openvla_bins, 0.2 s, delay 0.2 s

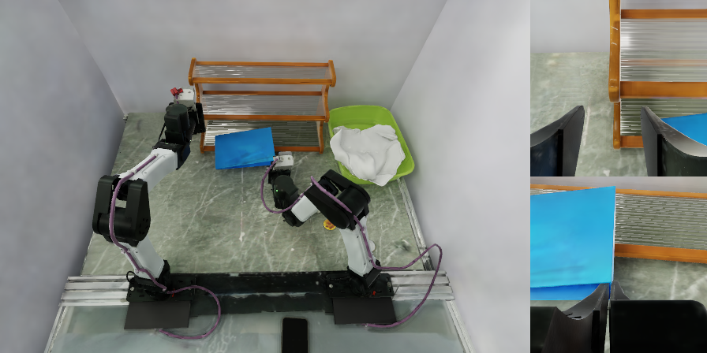R 38 -52 1058, -10 -84 54, 99 -8 7, 2. L -249 -207 1000, -1 -70 72, 100 0 2, 51. Camera 956, 2 -53 -85

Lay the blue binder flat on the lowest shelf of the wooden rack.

129 116 140 128 128 129 0 128 128 128 128 128 128 145
